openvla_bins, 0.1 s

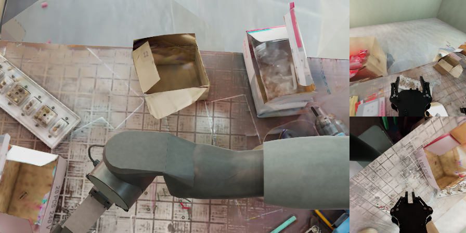R -115 133 902, -21 26 94, -74 -67 3, 13. L -326 -105 809, 30 -56 77, 94 32 -13, 70. Camera 949, 0 -31 -95

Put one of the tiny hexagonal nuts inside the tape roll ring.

134 128 131 127 132 126 43 128 128 128 128 128 128 255
